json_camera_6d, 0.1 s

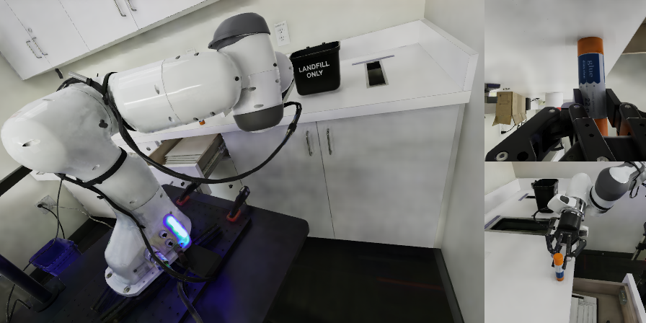R -203 -230 1081, -59 35 73, -48 57 -67, 26. Camera 374, -30 -80 -51
{"arm": {"position": [-0.203, -0.230, 1.081], "rotation": [0.650, 0.740, 0.173, -0.477, 0.574, -0.666], "gripper": 0.026}}

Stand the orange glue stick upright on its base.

{"arm": {"position": [-0.201, -0.229, 1.084], "rotation": [0.660, 0.729, 0.179, -0.475, 0.590, -0.653], "gripper": 0.006}}
